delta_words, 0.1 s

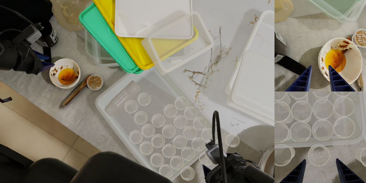R 229 997 18, -29 87 39, 79 -1 61, 55. L -290 990 340, 56 80 21, 61 -22 -76, 33. Camera 1065, 0 97 23, 100 0 0

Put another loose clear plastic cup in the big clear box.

R left 2 down 4 near 4 tipnear 1 ccw 1 close 1 L right 0 close 1
